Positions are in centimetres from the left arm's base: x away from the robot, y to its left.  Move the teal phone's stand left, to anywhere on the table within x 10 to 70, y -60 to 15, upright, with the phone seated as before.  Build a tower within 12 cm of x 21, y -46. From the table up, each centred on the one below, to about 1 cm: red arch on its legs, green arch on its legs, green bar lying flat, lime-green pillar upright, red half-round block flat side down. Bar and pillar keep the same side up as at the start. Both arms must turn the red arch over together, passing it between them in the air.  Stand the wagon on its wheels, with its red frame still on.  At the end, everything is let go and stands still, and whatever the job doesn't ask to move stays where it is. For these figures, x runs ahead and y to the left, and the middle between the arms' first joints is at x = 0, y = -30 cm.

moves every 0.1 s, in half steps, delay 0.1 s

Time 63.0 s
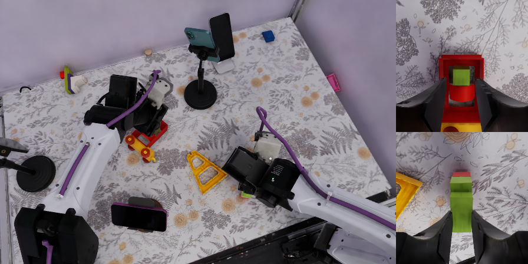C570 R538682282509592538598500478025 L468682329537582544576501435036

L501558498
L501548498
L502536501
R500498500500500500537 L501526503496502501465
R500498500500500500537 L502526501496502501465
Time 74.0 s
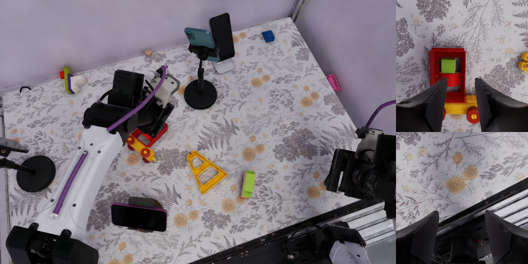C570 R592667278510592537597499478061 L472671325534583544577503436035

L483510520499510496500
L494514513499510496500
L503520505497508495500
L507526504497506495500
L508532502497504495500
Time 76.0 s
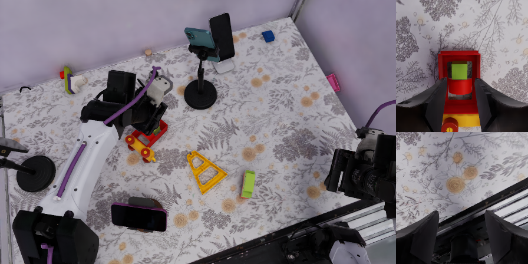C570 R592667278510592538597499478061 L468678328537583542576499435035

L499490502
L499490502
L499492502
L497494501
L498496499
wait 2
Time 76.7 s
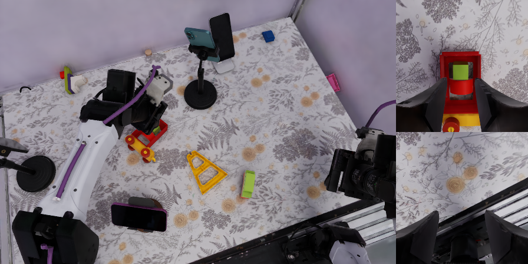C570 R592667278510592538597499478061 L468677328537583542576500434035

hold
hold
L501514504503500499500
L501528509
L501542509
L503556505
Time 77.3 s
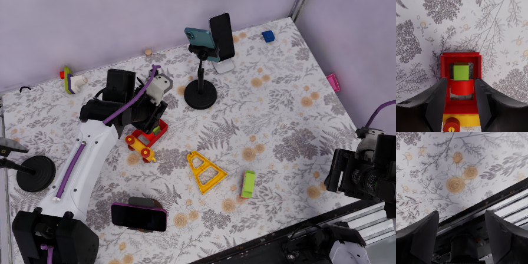C570 R592667278510592538597499478061 L469677329537582543576501434035

L503558499
L501556496
L501554498
L501552498
L501548496
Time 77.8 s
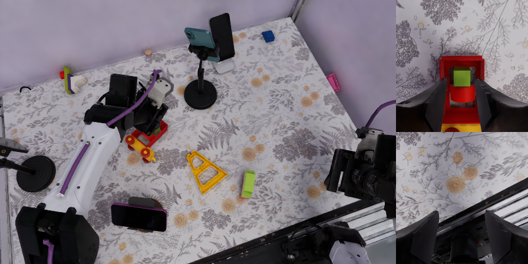C570 R592667278510592538597499478061 L469682329537582544576501434035

L501548496
L500550494
L501550492494500500500
L501550492494500500500
L501544492494500500500
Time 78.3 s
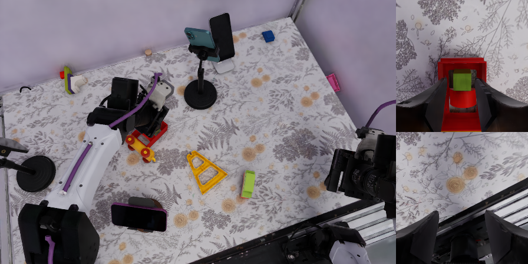C570 R592667278510592538597499478061 L469685329537582544576501434035

L501538492
L499532491
L499532491
L499532491
L501530492
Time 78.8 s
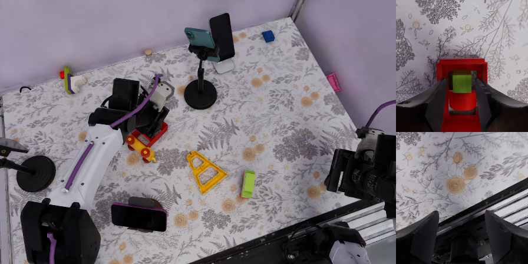C570 R592667278510592538597499478061 L469687329537582544576501434035

L501528492
L499520496
L501510498
hold
L502496501
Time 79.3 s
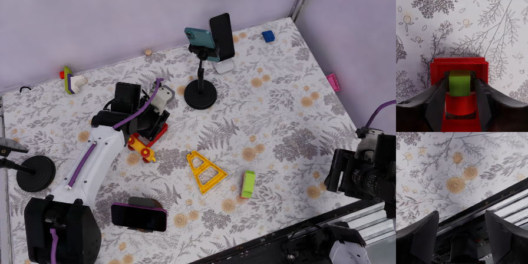C570 R592667278510592538597499478061 L468690328537583542576500434035

hold
hold
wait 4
L500498500500500500465
L500498500500500500465
L500498500500500500476
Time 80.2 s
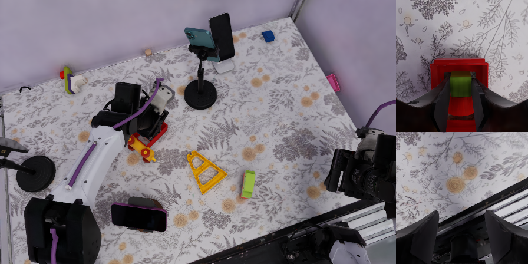C570 R592667278510592538597499478061 L469690328537583542575500434024

L499498497500500500477
L499500497500500500477
hold
L501472504
L501446509504500499490
L501420504502500501490
L500398500502500501490
L518388489503492499490
L531390474501484498490
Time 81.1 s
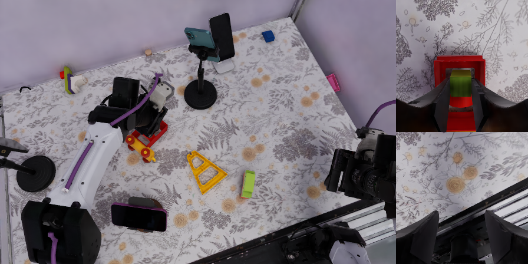C570 R592667278510592538597499478061 L469684328537583541576499434024

L553406460503474499490
L575418457506468500490
L581436457508466501490
L579452458506468500490
L568460465508468501490
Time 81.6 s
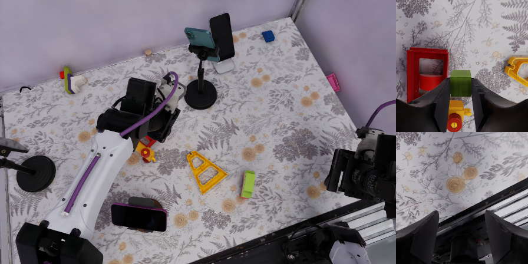C570 R592667278510592538597499478061 L482675318533585542582496443024

L562462465508468501490
L543460478510474501490
L550452481513474500490
L555450480515474499490
L566452471515472501490
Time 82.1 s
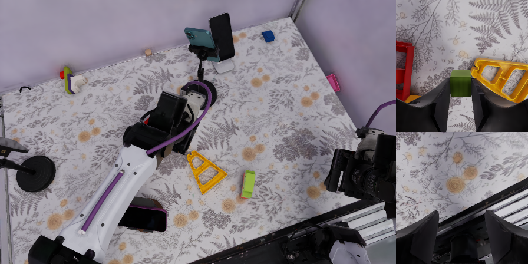C570 R592667278510592538597499478061 L493674310527586544588496453024

L553454479515478501490
L554454477513478498490
L550454476513476500490
L559454467513474500490
L547454473513478500490
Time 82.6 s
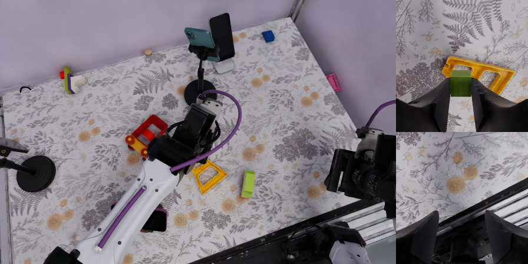C570 R592667278510592538597499478061 L505673303523585547592497461024

L551454466510478501490
L547452467510476501490
L555448461510472503490
L546448475510478501490
L553450473510478501490
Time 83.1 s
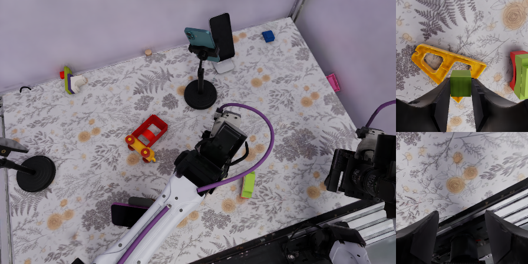C570 R592667278510592538597499478061 L518671293519586548594497467024

L549466472508476502490
L556474463506474506490
L545486472506480506490
L548492474507484504490
L541494484507484504490
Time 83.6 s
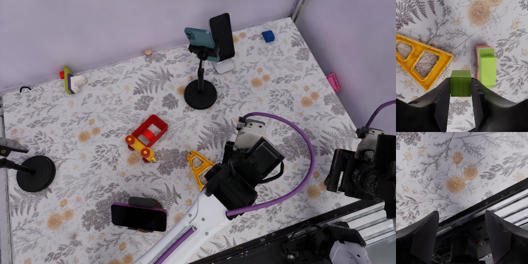C570 R592667278510592538597499478061 L529667285517585549596496473024

L547490492510486501490
L549488493510488501490
L541490490510490501490
L528488497510490503490
L513496504511492504490
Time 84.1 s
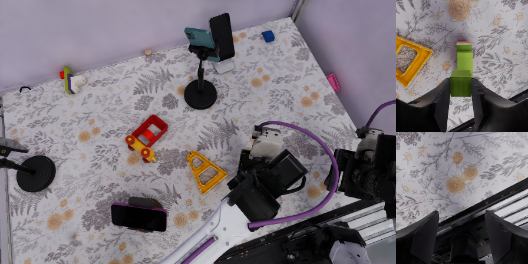C570 R592667278510592538597499478061 L538667282517585550597495476024

L504502508511494506490
L501508509511496506490
L501512509509496505490
L502516507508498507490
L504516508511498506490
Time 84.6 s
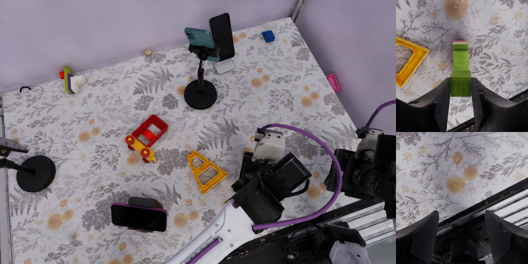C570 R592667278510592538597499478061 L538669282516585550597496477024

L504514508511498506490
L504512508509498505490
L503500509511498506490
L505496512511498504490
L503496511511498504490
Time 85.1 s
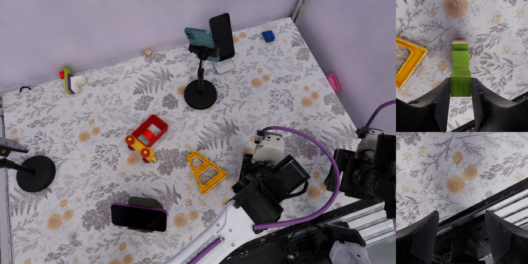C570 R592667278510592538597499478061 L538671281516585550597496476024

L503496511511498506490
L501498509509498505490
L500500506505498504490
L500498506
L500496506
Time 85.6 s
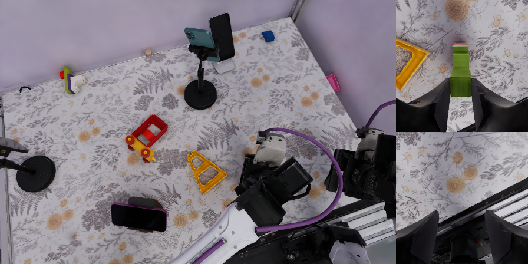C570 R592667278510592538597499478061 L538671282513583553597499477024

L503494505
L503492503
L503492503
L501494503
hold
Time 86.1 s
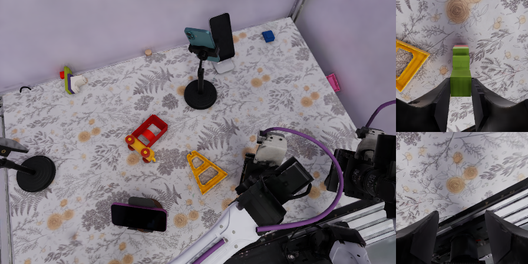C570 R592667278510592538597499478061 L539671283514583554597499477024

hold
L496504499
L496504499
L497504497
L497504497
L496504499
L496504499
L497504497
L499504497
L499504497
L499504497
L500512500500500500490
L503522503502500501490
L501530503
L499534502
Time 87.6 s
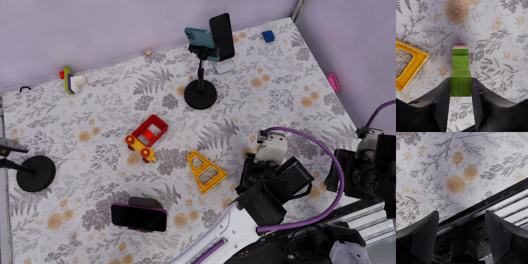C570 R592667278510592538597499478061 L539672283514583554597499477024

L501528504
L503514505
L506502508
L504502506
L501502504
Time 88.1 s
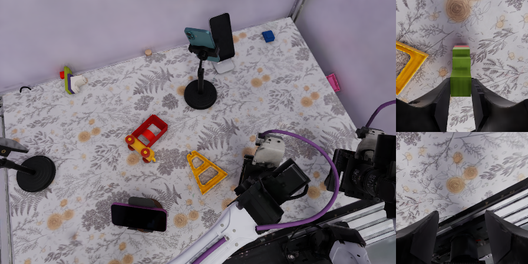C570 R592667278510592538597499478061 L539675283513583554597499477024

L501504504
L501502504
hold
hold
hold
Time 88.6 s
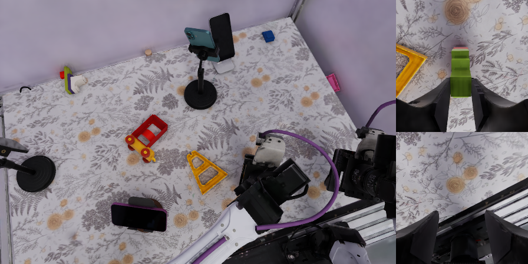C570 R592667278510592538597499478061 L539675283514582555597499477024

L496502499499500502538
L497502497499500502538
L497500497499500502535
L500494500
L500492500
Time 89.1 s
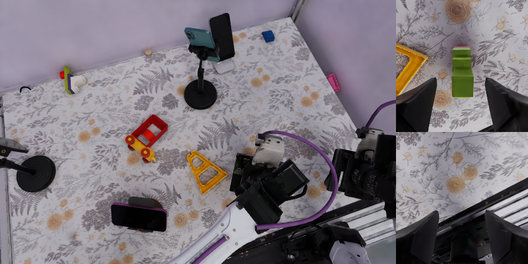C570 R592667278510592538597499478061 L539676283513583555597500477061

L500492500
L500492500
L503466503
L506438506503500497500
R478500510503504503500 L500412500
R458500520504506506500 L490406493500498500500
R433500531508502509500 L461432473
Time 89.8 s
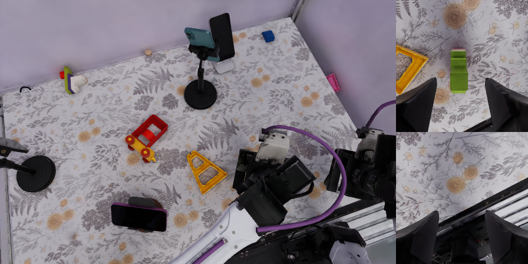C570 R589667278508592538598500478061 L540667284515581556597498477061

R422498540510498507500 L440446458499496504500
R421496550513496506500 L425466446499494504500
R438496549513500504500 L434462456503494499500
R435494552515496505495 L447448464509494492500
R430494553515492505495 L448452464509492490500
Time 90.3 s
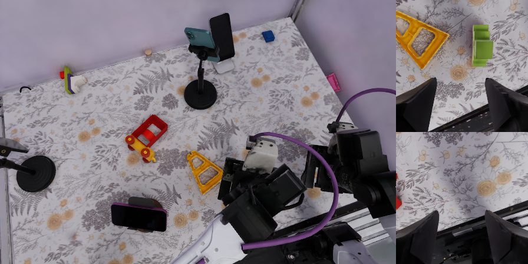C570 R575668283501592539599504488060 L528661275510584554597502478061

R415492555517484506500 L435464454506492494500
R429492551515486505500 L449468463506492494500
R427492550515486505500 L449464463507492492500
R423492551514486502500 L448466460509492492500
R409492553514482502500 L436470452506490494500
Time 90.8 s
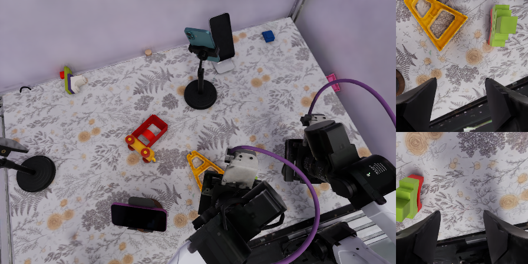C570 R563668288493591541600507501056 L517658268509583555598503480061

R422494546514486502500 L446470457506492494500
R425494545513488504500 L448468458506492494500
R420494546515490507500 L441476454505492497500
R409494548513486506500 L430486444502492501500
R419496543513488506500 L438486451501494503500
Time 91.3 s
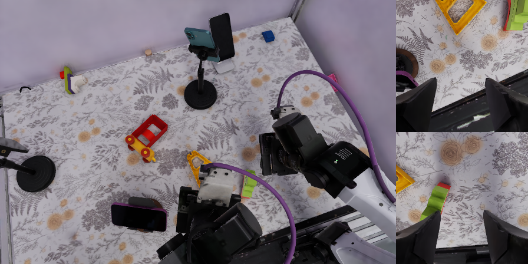C570 R547668294486590541598508516056 L504653259508582557599502484061

R421496542513488506494 L436482450502494501500
R418494541512488508494 L434484449502492501500
R409496542510486507500 L423488439499492502500
R419496537510488507500 L434488449499492502500
R417498534510486507500 L446488457502494501500
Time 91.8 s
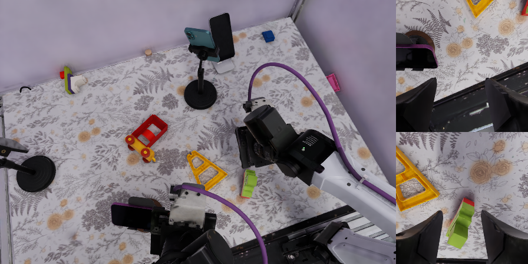C570 R533669299481589541596509526051 L492649250507581558599501487061

R411496534510482507500 L458494467
R397498538508476507500 L460498468502494501500
R419498530509480505500 L472498476
R418500526508478507500 L482500484
R416498525508478507500 L490504491
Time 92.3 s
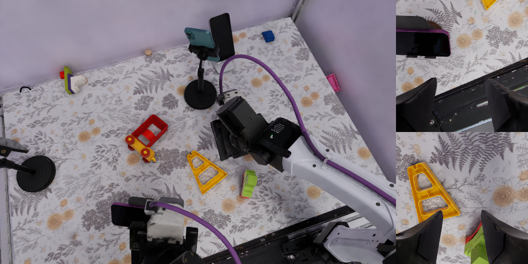C570 R521670304476588541593509534051 L486647246507580560599500489061

R397496532508474507500 L494508494
R414498527508478507500 L494508494
R415500523506476506494 L494508494
R415500523506476506494 L496506494
R398496530508472509500 L497504497
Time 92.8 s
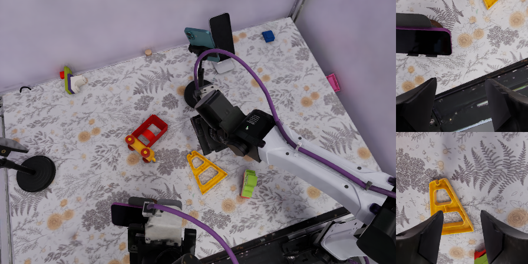C570 R507669310470586540589510545046 L485647245505580560600501490061

R414502520506476506500
R415504517506476506500
R410502517506474506500
R395500525506472508500
R417504515504476506500
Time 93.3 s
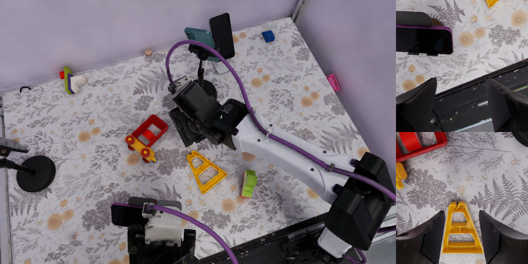C570 R491669316462584538582511556045 L485648245505580560600501491061

R422508508501474503500
R422512506500474500500
R408508510502472501500
R404514511501472503494
R416518506501474503494
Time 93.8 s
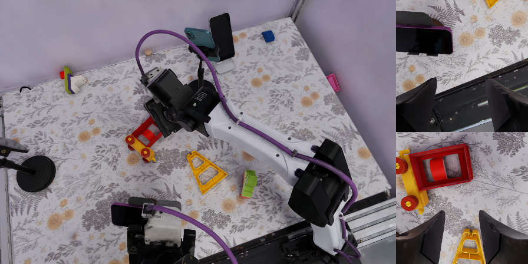C570 R476670322455582535574512566044 L485648245505580560600501491061

R425516505501478503500
R438514503503482503500
R446512497503484503500
R461510491501488503500
R468516488499490502500
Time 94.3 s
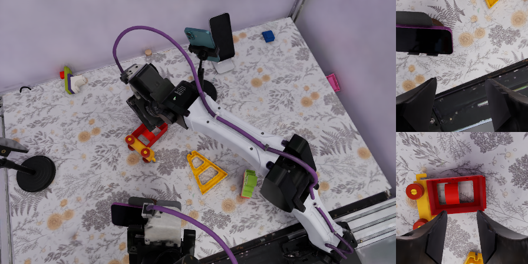C570 R466671326450580534569512572040 L485648245505580560600501491061

R475522486500492500500
R477528486498492499500
R475530486500492500500
R473530487499492502500
R473526487501492503500
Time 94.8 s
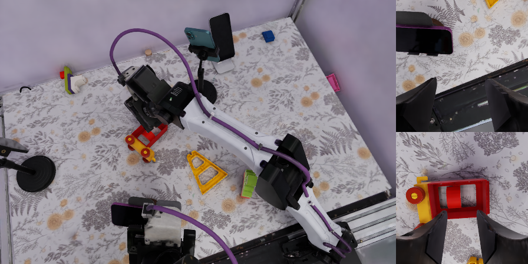C570 R465674326451581532568512573040 L485648245505580560600501491061

R472524489501492503500
R474520489503494505500
R474518489503494505500
R476512490503494505500
R478512489501494503500
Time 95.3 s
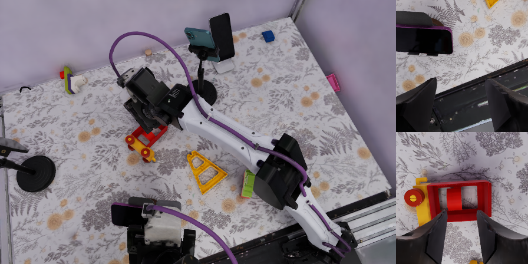C570 R464675326450581532567513573040 L485648245505580560600501491061

R479514487501494503500
R479514487501494503500
R481514488501494503500
R488514492
R499514497
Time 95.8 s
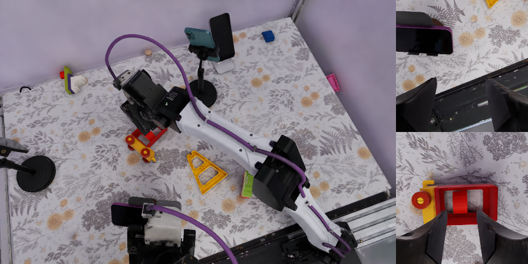C570 R461676324448579532565513575040 L485648245505580560600501491061

R503510503
R505504504
R503500503
R503498503
R503498503
R503498503
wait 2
R496514501
R492530499501496503500
R490544499
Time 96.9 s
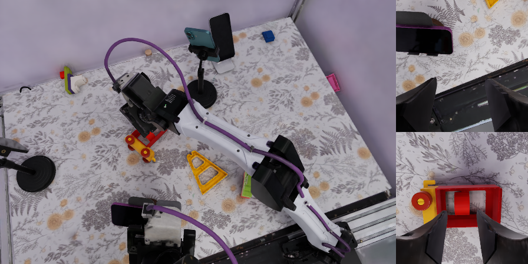C570 R461678324448580531565513575040 L485648245505580560600501491061

R492552499
R489530501
R488520505
R489516503
R492520499
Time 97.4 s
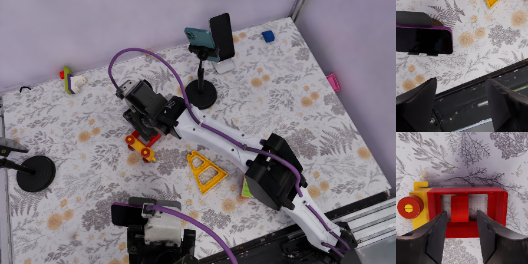C570 R460686324448580530564513576040 L485648245505580560600501491061

R494518498500500500500
R494516498
R493516496
R493516496
R493516496
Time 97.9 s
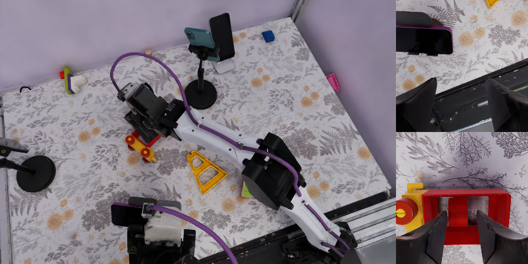C570 R460689324448580530564513576040 L485648245505580560600501491061

R496512494
R494508494
R493502496
R493500496
R493502496
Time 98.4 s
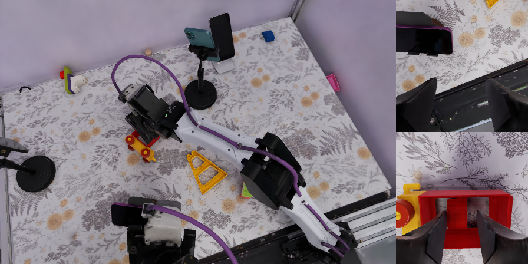C570 R461691324448580530564513576040 L485647245505580560600501491061

R493500496
R495502496
R495502496
hold
hold
hold
